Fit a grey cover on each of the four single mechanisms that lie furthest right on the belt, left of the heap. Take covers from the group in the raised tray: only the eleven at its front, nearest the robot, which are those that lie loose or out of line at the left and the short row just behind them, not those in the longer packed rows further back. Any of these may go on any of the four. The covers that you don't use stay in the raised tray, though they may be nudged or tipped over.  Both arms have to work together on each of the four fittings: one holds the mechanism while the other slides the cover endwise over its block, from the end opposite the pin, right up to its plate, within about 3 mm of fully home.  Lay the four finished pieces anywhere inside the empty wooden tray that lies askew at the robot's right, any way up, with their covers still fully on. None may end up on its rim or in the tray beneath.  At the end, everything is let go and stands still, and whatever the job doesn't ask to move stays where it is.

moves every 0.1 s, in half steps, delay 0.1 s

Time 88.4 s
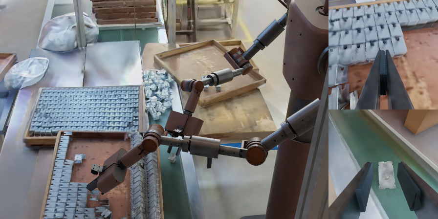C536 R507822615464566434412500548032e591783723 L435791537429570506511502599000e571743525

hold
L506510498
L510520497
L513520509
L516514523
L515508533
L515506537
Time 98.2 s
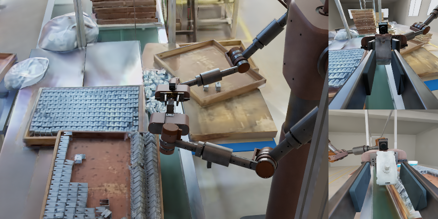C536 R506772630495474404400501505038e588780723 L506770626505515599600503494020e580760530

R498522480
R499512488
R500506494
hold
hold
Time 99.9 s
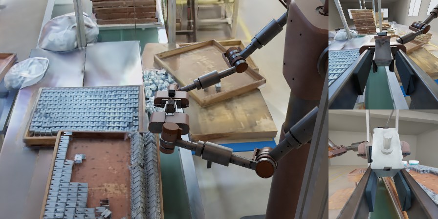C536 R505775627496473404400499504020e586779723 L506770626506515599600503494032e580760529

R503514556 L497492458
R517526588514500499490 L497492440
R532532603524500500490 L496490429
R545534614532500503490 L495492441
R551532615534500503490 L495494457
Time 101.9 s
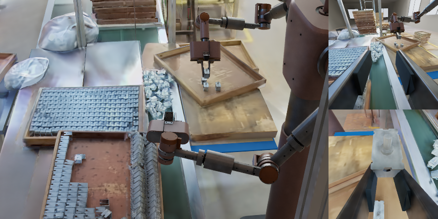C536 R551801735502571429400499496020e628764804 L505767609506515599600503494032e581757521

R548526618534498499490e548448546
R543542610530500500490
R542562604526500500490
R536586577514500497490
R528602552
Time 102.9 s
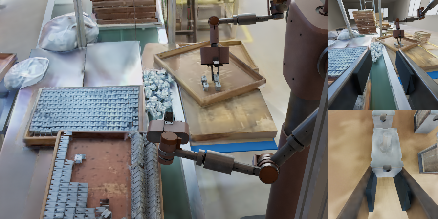C536 R564829766503585448400500495020e643757811 L505767609506515599600503494032e581757521

hold
hold
hold
R500500500500500500518
R500500500500500502518
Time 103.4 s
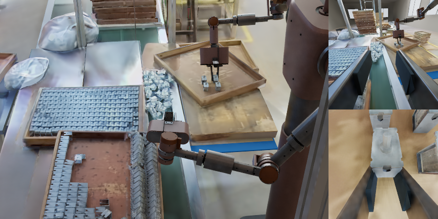C536 R564829766503585448400500495026e643757810 L505767609506515599600503494032e581757521

R500500500500500502511
hold
hold
hold
R500480504
R499458508
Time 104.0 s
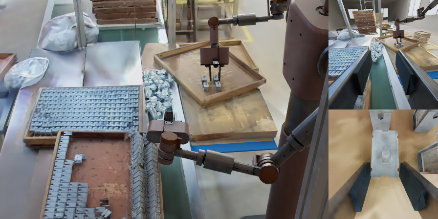C536 R564828766502585448400500495037e643756811 L505767609506515599600503494032e581757521

R498432522
R497416534
R494428554
R493448566
R493468556
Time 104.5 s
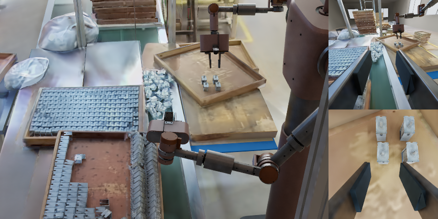C536 R563812776503585448400500495037e643749816 L505767609506515599600503494032e581757521

R493476540e494492503
R496486524e494500500
R497492516
R499496508
hold
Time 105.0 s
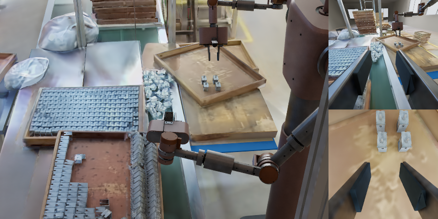C536 R562809782502585448400500495037e642746817 L505767609506515599600503494032e581757521

hold
hold
hold
hold
hold
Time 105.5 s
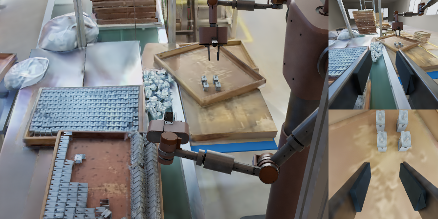C536 R562808782502585448400500495037e642746817 L505767609506515599600503494032e581757521

hold
hold
hold
hold
hold
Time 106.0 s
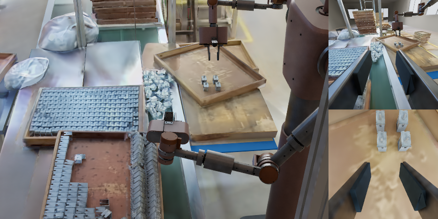C536 R562808782502585448400500495037e642746817 L505767609506515599600503494032e581757521

hold
hold
hold
hold
hold
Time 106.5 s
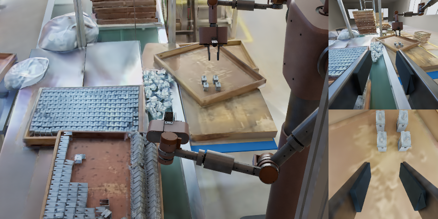C536 R562808782502585448400500495037e642746817 L505767609506515599600503494032e581757521

done
